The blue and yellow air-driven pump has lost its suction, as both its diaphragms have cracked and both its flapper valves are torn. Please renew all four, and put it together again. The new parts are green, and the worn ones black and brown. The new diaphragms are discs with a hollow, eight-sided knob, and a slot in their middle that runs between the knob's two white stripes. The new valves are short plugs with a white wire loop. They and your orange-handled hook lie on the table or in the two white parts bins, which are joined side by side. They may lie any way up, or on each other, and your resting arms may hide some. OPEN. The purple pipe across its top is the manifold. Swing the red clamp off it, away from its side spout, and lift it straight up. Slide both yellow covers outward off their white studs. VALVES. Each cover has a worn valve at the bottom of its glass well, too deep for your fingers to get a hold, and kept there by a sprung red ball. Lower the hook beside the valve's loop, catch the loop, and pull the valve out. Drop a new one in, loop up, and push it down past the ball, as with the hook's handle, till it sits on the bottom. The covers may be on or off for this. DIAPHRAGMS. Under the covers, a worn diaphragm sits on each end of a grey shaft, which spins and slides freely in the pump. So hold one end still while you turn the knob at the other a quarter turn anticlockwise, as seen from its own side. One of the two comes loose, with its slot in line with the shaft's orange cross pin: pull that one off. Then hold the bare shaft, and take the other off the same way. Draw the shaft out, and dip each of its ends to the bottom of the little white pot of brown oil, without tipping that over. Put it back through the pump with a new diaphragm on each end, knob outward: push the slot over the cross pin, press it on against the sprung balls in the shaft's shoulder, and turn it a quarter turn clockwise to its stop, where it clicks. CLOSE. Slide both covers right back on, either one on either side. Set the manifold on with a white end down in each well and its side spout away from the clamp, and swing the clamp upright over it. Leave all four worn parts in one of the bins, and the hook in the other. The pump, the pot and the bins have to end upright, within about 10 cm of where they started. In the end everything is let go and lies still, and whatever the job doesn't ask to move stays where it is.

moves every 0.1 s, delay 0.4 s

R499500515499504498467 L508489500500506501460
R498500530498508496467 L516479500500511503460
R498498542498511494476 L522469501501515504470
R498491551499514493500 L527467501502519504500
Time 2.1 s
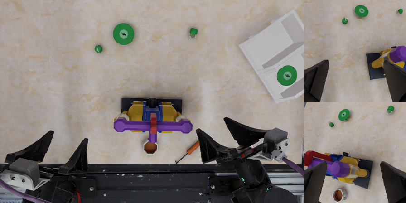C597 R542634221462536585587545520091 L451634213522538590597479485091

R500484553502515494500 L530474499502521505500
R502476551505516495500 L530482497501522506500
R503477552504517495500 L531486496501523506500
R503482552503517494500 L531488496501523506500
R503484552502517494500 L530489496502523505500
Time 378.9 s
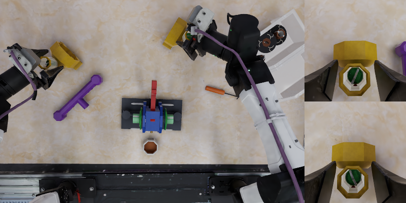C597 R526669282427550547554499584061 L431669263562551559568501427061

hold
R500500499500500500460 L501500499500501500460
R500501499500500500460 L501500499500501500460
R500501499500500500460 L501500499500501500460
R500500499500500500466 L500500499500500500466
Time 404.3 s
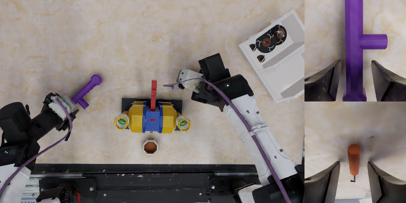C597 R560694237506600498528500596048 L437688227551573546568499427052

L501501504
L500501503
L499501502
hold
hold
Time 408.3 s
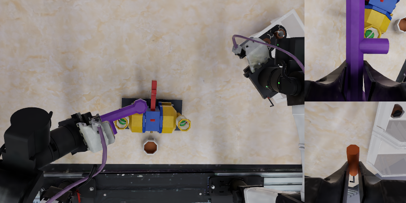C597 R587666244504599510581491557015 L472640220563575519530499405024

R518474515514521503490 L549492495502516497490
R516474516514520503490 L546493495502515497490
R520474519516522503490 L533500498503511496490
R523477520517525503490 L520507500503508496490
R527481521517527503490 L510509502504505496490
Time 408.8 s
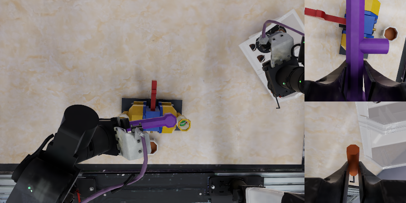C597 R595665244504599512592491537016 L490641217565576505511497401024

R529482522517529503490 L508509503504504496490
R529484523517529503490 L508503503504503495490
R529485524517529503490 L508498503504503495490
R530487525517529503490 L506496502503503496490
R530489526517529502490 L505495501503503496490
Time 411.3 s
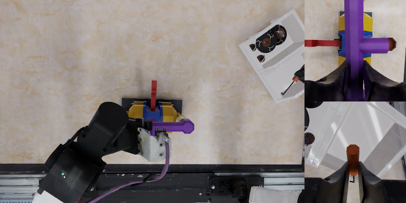C597 R621673252515594531591499459016 L498645216568573499500499400024

R500497504
R500498502
R500498501
hold
hold
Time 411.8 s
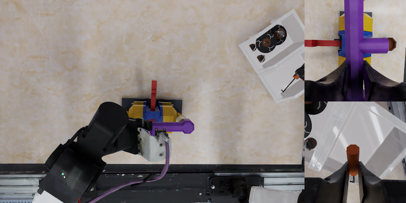C597 R622673254516593534590500457016 L498645216568573499500499400024

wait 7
R503508501497503502490 L500500501500501501490
R507517502493506504490 L499501501501502503490
R509524503491508505490 L499502500501503504490
R509529501490509505490 L498506499500503505490
R506525495491508505490 L496511498499503506490
R505518493494507503490 L494513499498502506490
R506513495497505502490 L494512499498501505490
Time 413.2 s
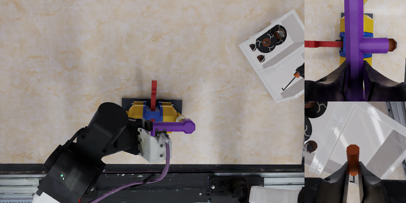C597 R623675257516593532589500455016 L499643217569573500499501400024

R505511497498504501490 L495510500499500505490
R505511497498503501490 L495509500499500504490
R505514497498503501490 L495508500499500504490
R505515497 L496507500499500503490
R505516497 L497504500
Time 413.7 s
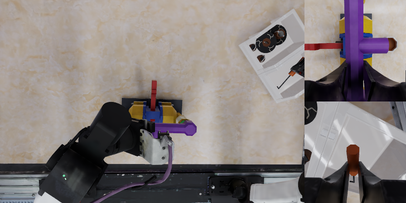C597 R624682256515596525587499451015 L499643216568574498496501400024

R504518496 L498502500
R504517495 L499500500
R504515495498502501490
R504513495
R504512495
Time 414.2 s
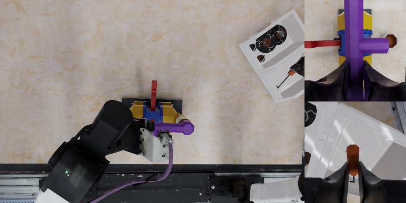C597 R624683257515596525587500450015 L498645216565576497496500400024

R503512494498502501490
R503511494498502501490
R503510494498502501490
R502507497
R501503499
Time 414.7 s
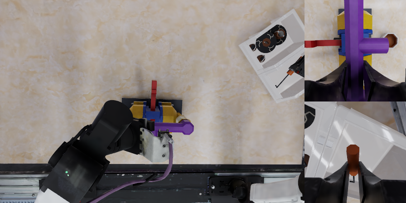C597 R624685257515596525587500450015 L498645216565576497496500400024

hold
hold
hold
R499499500500500500514
R499499500500500500514 L500500500
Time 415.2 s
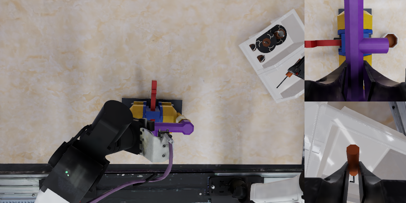C597 R625687256514596523586499448015 L498645216565576497496500400024

R499499500500500500513 L499500500
hold
R498488500501498499500 L499502500
R497478500503496498500 L500503499
R496468500504495497500 L500505499
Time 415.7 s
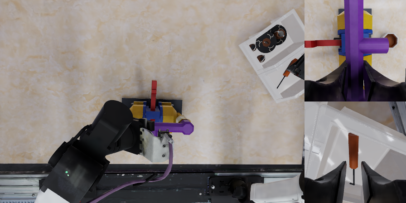C597 R625687256515596523585500448028 L498645216565576497496500400024

R497457500506494497500 L500506499
R496448500507493496500 L500508500
R496444501508492496500 L501509501
R494443501509491496500 L501507501
R492443501510491497500 L500505500
R485441496512490499500 L500503500
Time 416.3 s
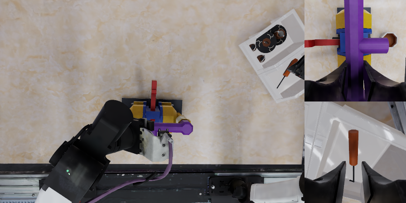C597 R625683255515596525586499449028 L498647216564576497496499400024

R478438492514489501500 L500503499
R474440489515489503500 L500503499
R476454489512490503500 L500503500
R477464490510490504500 L500503500
R479473491508491504500 L500503500
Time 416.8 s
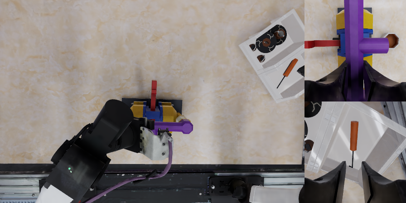C597 R624668254516593534589501454028 L498648216565576497496500400024

R480477492507491504500 L500503499
R482475493507492503500 L500503499
R484474494508493503500 L500503499
R485476494507493502500 L500503500
R486479494506494502500 L500503500
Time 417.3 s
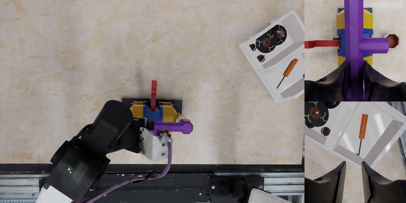C597 R618657250511589544591508460028 L498648216565576498496501400024

R488480495506494502500 L500503500
R488481495505494502500 L500502499
R488482495505494502500 L500503499
R489483496505494501500 L500503499
R491485497504495501500 L500502500
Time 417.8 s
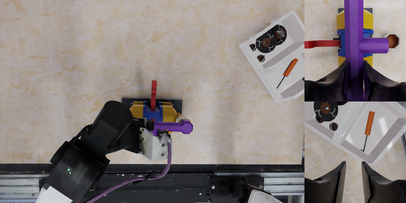C597 R615652248508587549592512463028 L498648216565576498496501400024

R492487497504495501500 L500502500
R493488498503496500500 L500502499
R493488498503496500500 L500502499
R493488498503496500500 L500502499
R494489498503496500500 L500502500
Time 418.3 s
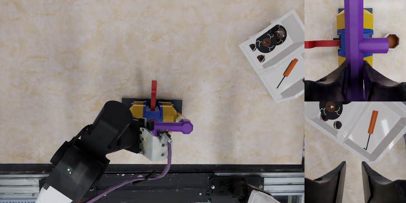C597 R614650247506586551592514464028 L498648216565576498496501400024

R496491500503497500500 L500502500
R497496500 L500502500
L500502500
R500502501 L500502500
R500502501 L499502500
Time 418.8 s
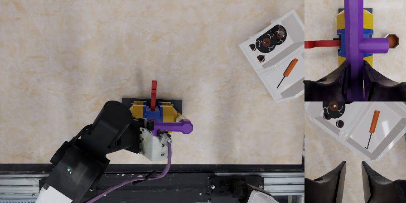C597 R612647247505585553593515467028 L498648216565576498496501400024

R500502501 L499502500
R500502501 L499502501
R500502501 L499502500
R500502501 L499502500
R500502501
L499502500
L499502501
L499502501
L499502500
L499502500500500501540
L499502500500500501540
L499502500500500501540
L499494500502499500506
L499488501503499498500
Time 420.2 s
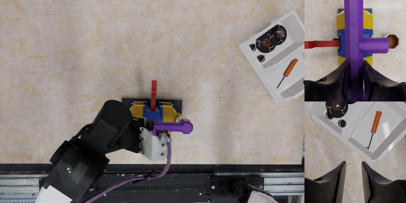C597 R612647247504584553594515469028 L498648216566575497496500400025

L499488501503499498500
L499488501503499498500
L499489500503499499500
L499491501
L500495501
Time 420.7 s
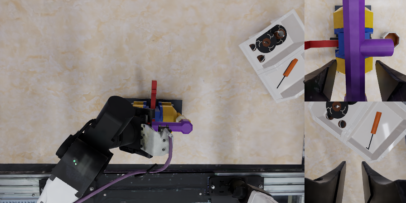C597 R612647247504584554594515469028 L498652216564577495495497400065

L487485502
L475472503
L474459511496496498500
L477454517491494496500
L492460520484492494500
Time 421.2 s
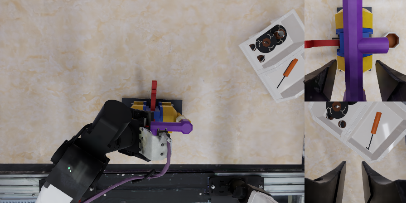C597 R612647247504584554594515469028 L497649216565576497495500400065

L504476521476491493500
L511497520470489494500
L512507519467487494500
L512516519468487493500
L513521520469486492500
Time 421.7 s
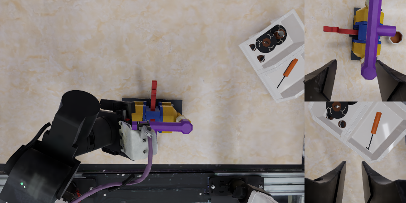C597 R612647247504584554594515469028 L491629227569572504506500400065

L513531519470487492500
L513534518473488493500
L513531517478490493500
L512520513485494493500
L511517511487495494500
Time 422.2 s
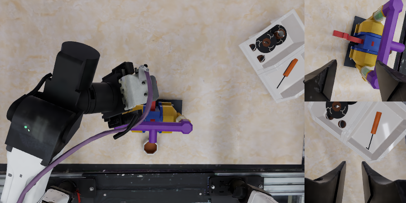C597 R612647247504584554594515469028 L493634237573568495523469408065

L510518510488496494500
L509519511489496495500
L508518511490497495500
L507516510491497495500
L507514509492498495500
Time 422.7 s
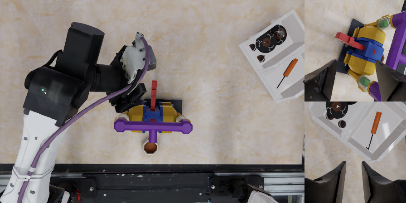C597 R612647247504584554594515469028 L496641242575565491531453417065

L507512508493498495500
L507512508493498495500
L507512508493498495500
L506511507494499495500
L505509505495500495500
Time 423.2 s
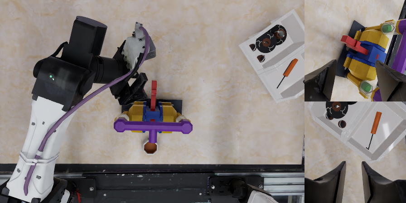C597 R612647247504584554594515469028 L497646245576564490534447422065

L505506504496500496500
L505505503497500496500
L505505503497501496500
L504505503497501496500
L504505502497501497500
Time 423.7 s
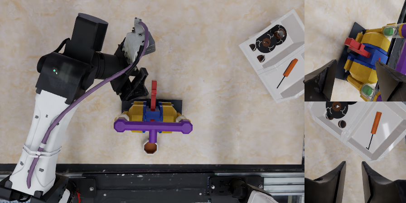C597 R612647247504584554594515469028 L497648246577562489535444425065

L502504501498500498500
hold
L501497500
L500498499
L499499498
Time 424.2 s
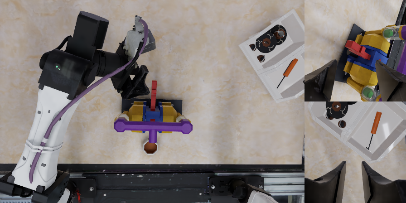C597 R612647247504584554594515469028 L498650247579560487533441427065

L499499498
L499499498
L498499498
L498499498
L499498498
L499498499
L499497499
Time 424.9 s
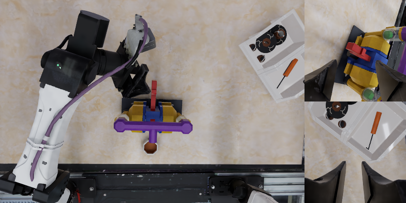C597 R612647247504584554594515469028 L499650247580559487533441426065

L499496500
L499496500
L499497500
L499498500
hold
